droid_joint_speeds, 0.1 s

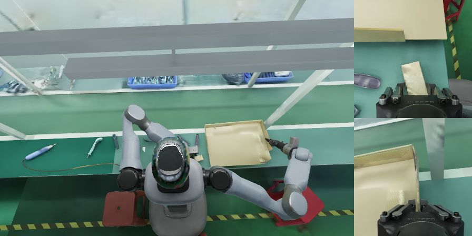R joints -130 25 88 72 60 -26 -51, 314 -693 91, 64 20 -74, 4 -97 -22, 10. L joints 146 85 -87 -120 -106 30 -30, 197 -160 22, 0 -41 -91, -100 0 0, 45. Camera -116 -27 1304, 46 0 -89, -3 -100 -2

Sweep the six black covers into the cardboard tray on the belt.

[0.01, -0.01, -0.02, -0.02, 0.01, 0.01, 0.00, 1.00, 0.00, 0.00, 0.00, 0.00, 0.00, 0.00, 0.00, 1.00]
